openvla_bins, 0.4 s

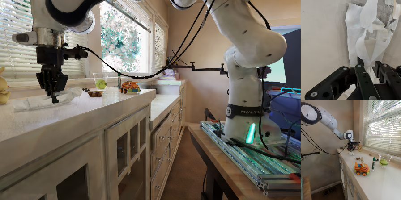R -332 -4 517, -5 98 17, 90 12 -42, 21. Camera 113, 0 -98 -17

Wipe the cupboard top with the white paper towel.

162 128 130 128 128 128 1
